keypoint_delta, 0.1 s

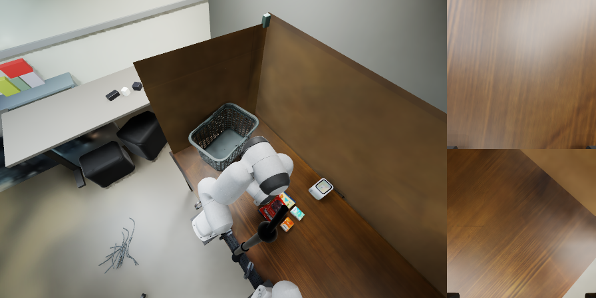R 600 780 -305, 0 100 0, -25 0 -97, 78. L 265 1170 347, -3 100 -2, 72 4 69, 78. Camera 1201, 0 85 52, 100 0 0

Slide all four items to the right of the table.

R500500500 L505509502507500499496499498
